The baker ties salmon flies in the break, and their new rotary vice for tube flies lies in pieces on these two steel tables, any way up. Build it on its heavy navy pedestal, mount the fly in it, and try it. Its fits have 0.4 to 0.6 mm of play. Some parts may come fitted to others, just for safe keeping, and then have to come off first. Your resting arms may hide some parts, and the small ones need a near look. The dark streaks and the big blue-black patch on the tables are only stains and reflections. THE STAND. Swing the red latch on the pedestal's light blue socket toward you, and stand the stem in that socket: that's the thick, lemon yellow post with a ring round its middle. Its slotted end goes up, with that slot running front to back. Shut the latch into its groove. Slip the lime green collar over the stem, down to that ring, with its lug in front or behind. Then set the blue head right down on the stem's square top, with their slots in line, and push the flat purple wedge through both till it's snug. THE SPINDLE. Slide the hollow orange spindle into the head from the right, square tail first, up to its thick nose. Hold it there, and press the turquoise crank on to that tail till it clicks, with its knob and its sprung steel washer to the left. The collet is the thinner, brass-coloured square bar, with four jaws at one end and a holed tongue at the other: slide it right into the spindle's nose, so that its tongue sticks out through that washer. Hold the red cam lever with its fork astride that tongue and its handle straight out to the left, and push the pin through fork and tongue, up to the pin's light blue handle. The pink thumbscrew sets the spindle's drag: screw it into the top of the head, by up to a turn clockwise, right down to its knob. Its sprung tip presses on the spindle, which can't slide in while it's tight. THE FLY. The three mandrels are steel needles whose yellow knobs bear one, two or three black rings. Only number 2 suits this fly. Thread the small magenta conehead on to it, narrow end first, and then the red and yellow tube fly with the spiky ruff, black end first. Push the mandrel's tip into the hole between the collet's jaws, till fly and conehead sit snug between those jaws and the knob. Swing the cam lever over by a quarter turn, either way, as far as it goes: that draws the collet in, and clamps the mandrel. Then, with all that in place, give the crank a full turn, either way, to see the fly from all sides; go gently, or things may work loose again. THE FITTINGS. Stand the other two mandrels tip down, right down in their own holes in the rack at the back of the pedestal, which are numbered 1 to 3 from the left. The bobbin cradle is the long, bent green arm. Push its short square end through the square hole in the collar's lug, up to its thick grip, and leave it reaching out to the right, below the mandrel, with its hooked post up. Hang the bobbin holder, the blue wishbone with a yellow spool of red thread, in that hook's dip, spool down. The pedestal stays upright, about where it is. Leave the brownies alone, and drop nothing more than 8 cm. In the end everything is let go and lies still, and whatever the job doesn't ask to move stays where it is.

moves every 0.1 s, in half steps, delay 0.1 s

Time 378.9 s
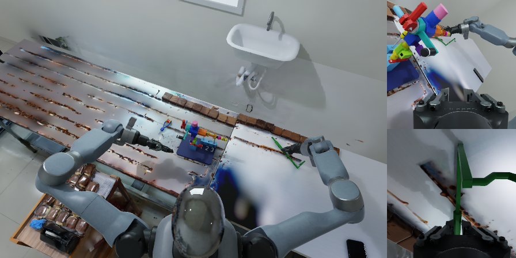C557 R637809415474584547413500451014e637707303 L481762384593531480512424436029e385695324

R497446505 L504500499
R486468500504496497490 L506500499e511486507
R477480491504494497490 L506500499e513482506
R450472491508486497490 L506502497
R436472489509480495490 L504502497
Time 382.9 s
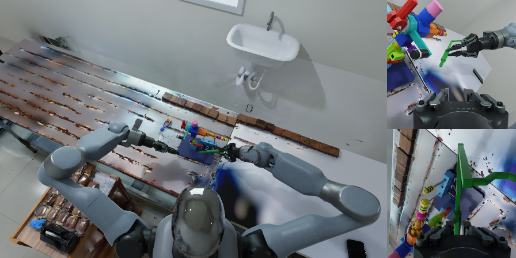C557 R537773390448573544508556417014e633689296 L489762382593531480512424436029e390687327

R427478480511478492490 L506500497
R454488486507486495490 L504500499
R454488486505484495490 L504498499
R442484486507482495490 L506500499
R433480485511480494490 L506500499
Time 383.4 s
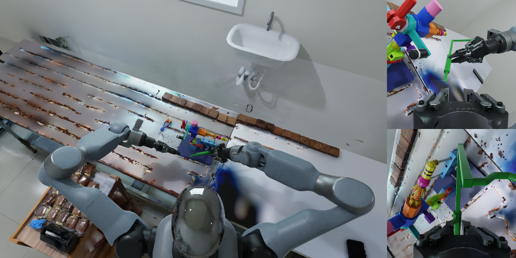C557 R523769386445573541522560423014e628683302 L490762382593531480512424436029e391687327

R454488488507486495490 L504500499
R462490489505488495490e474476518
R462490491506488497490 L504500499
R465488493506488497490
R471490494504492497490
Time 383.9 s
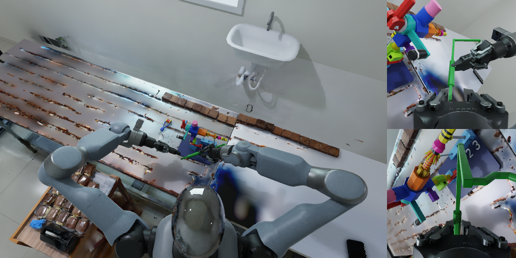C557 R511766383443572538534564431014e621677308 L490762382593531480512424436029e391687327

R477492495504494497490 L502500500
R484494498502494498490 L502500500
R486496498
R488494500502496500490
R490496499 L502500498
